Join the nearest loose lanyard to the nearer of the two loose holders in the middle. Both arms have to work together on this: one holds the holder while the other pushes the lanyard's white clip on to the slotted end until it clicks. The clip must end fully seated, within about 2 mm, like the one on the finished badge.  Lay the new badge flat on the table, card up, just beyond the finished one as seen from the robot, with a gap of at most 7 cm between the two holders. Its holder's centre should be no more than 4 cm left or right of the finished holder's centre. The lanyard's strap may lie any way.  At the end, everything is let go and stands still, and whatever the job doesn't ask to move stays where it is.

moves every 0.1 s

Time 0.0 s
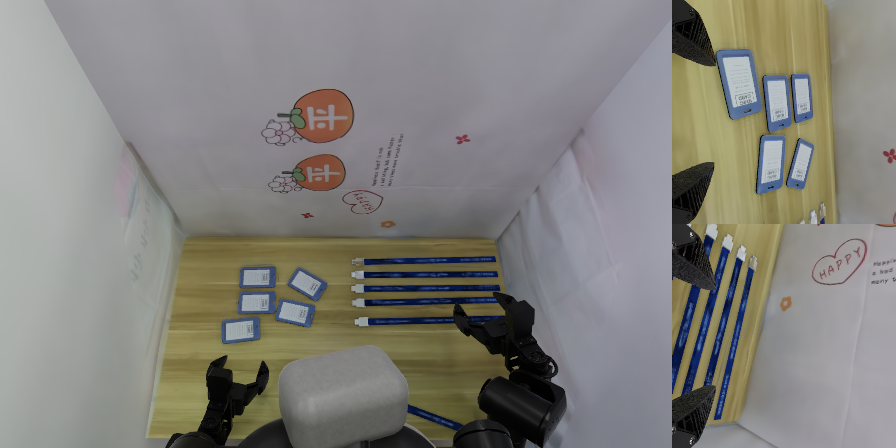C563 R584757338480556581596495527093e573752218 L441797307511559580599500487093e424724177

R493505500499496500460 L503501504499505500492
R487511500497492499460 L506503507498509500492
R476521498495487499460 L509503515497516502493
R467526498494483498473 L513505519495521502500e451516538
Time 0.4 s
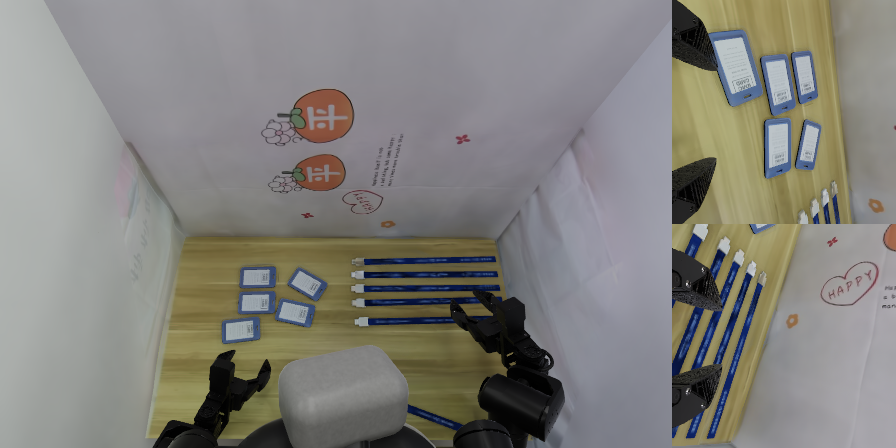C563 R577762338470559575591495540052e577751218 L445799310524563574596498470085e416728184

R459534497493479497487e533489499 L516504527495527504500e443519555
R454537497492476496494e537488506 L518506531495531505500
R455540496492476495500 L520505533496531505500
R452538498493476495500 L520506533496531506500
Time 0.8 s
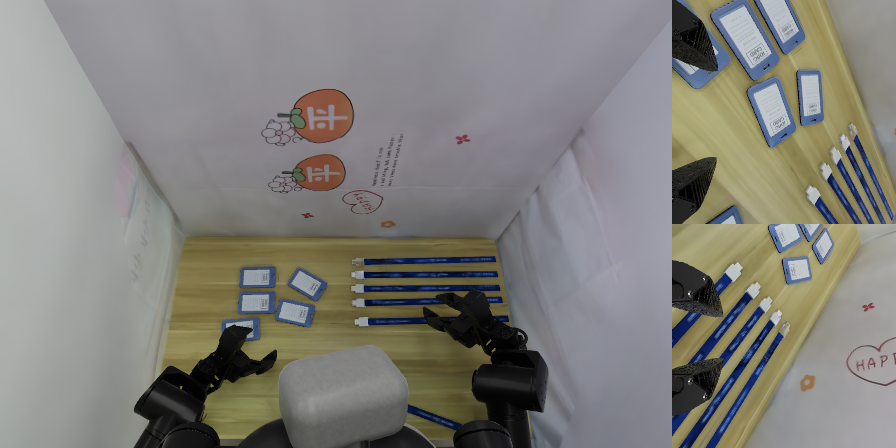C563 R559776337452568556573495568043e590747222 L454802320548570552574498433085e396734211

R452538497493476495500 L520507531496532507500
R452537498493476494500 L519508531497532508500
R454537498494476493500 L518509530497531508500
R454536498495474493500 L518509528498531508500
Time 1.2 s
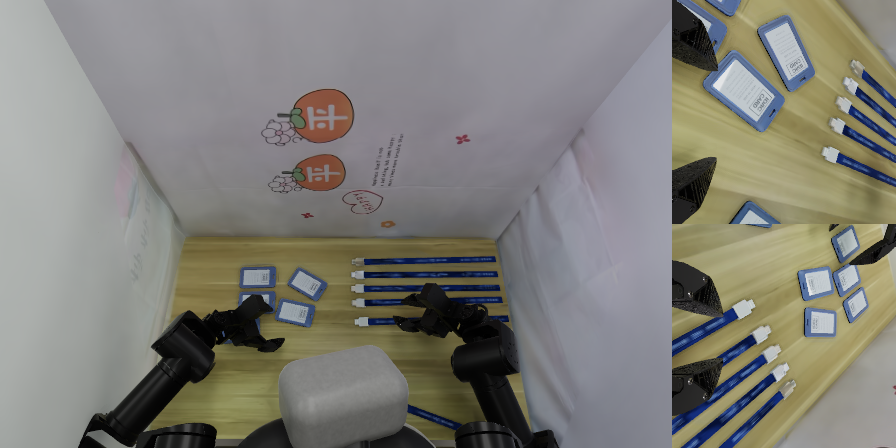C563 R542789336444575535549497587043e597745234 L462805330558577526542499409085e388734240

R456538498495473492500 L516510526499531508500
R458538499496473491500 L515512524499531508500
R466532499497475492500 L513511519500527508500
R474526500498478492500 L511510516501523507500
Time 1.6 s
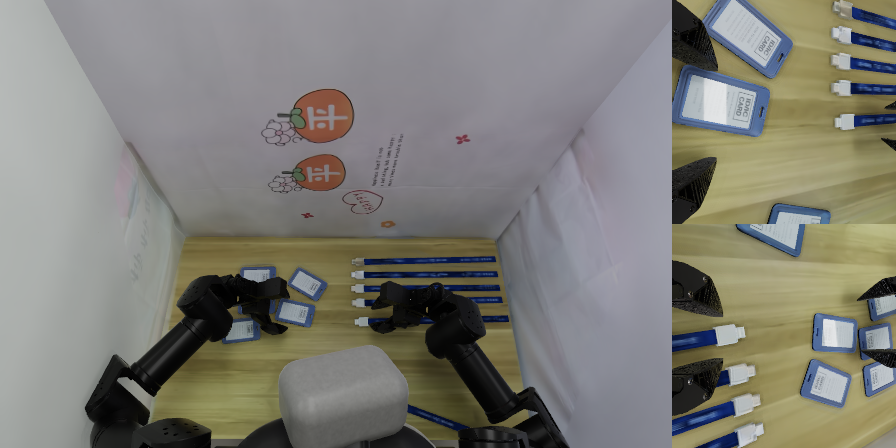C563 R524805335445584506509499600043e596744254 L469810339554584498496501400085e395733265

R484519501499485494500 L507508510500517504500
R488513500499489496500 L504506507500512503500
R495508500499493497500 L501504505500507502500
R496504501500496498500 L502502502500504501500
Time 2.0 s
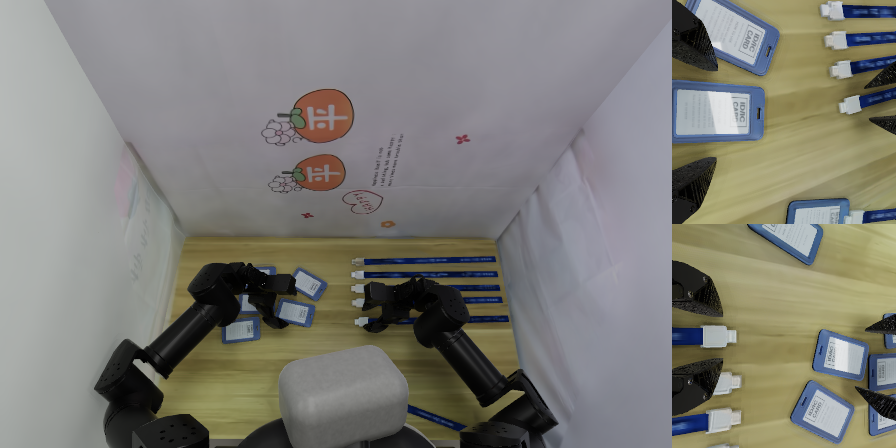C563 R520810335449586498496500600043e593743262 L471812341550586490480500402085e400733273

R499502501
hold
hold
hold
R499506499 L501505500
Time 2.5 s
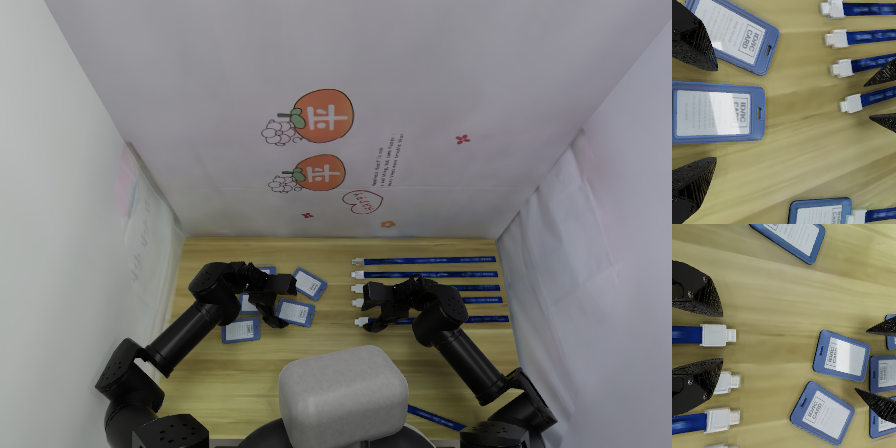C563 R519810335450587498494499600043e593743263 L471812341549586490479500402085e400733273

R499510499 L501509500
R499511499 L501510500
R499510498 L501508500
R499509498 L501507499
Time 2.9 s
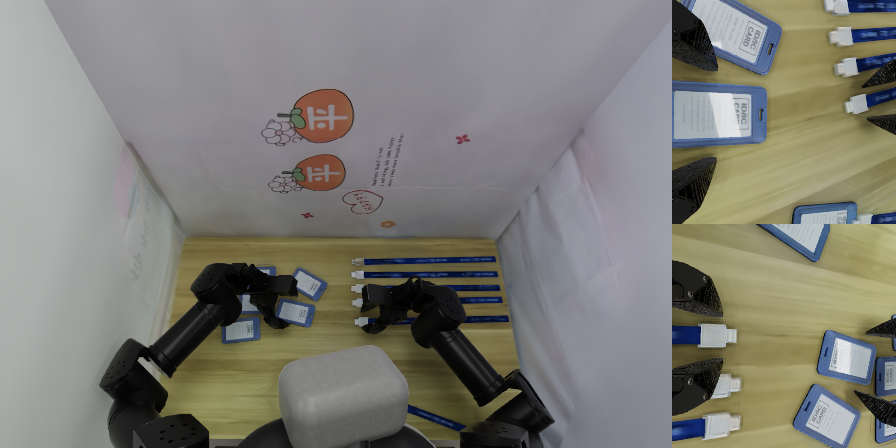C563 R519813335450587498494499600043e592744263 L471815341549586490479500402085e401734274

R499508498 L500507499
R499507499 L500507499
R499507499 L500507499
R499506499500501500500 L501506499
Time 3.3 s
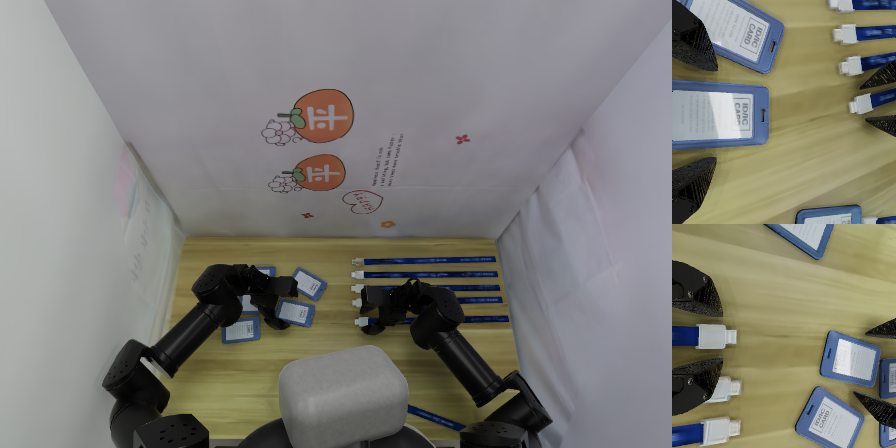C563 R518816335450587498494499600043e591744263 L471817341549586490479500402085e402734274

R500504499 L500503499
R500502499
hold
hold
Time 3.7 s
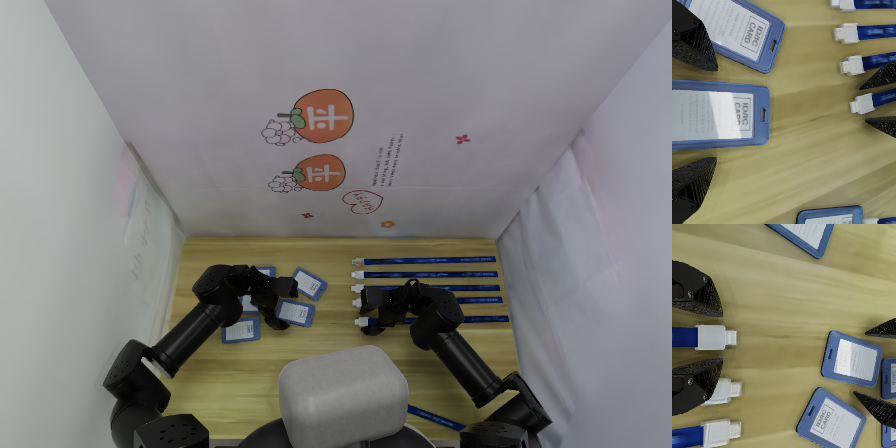C563 R518817334450587498495499600043e591745262 L471818341549586489479500402085e403735274

R500501500500501500469 L500501499500500500470
R500501500500500500469 L500501499500500500470
R500500500500500500477 L500500500500500500475
R500500500500500500487 L500500500500500500487
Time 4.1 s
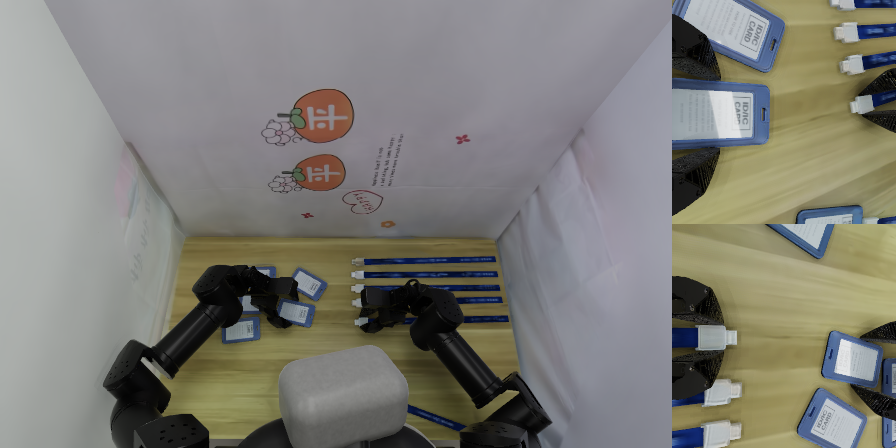C563 R518817334450587498495499600025e591745262 L471818341549586489479500402068e403735274

R500500500500500500487 L500500500500500500487
R500499501500500500487 L500500500500500500487
R501496500500501500490 L502496499
R501493499 L504491497
R502489493500504500490 L512488491500501500490
R503488488500507500490 L519488487
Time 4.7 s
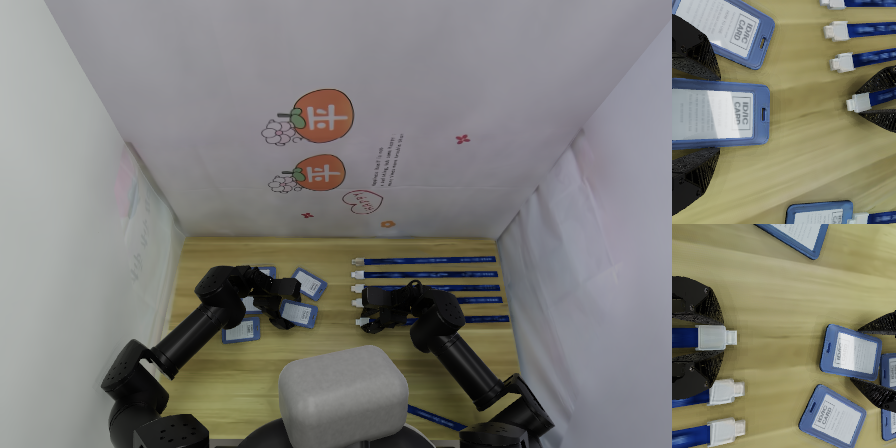C563 R519814333451587500500500600025e592745259 L474815339549586489479500402068e402735273

R503490480500509501490 L529490480501502500490
R504492475500510501490 L534494475
R503497470500511500490 L538497472500503499490
R501500470500511500490 L539500472
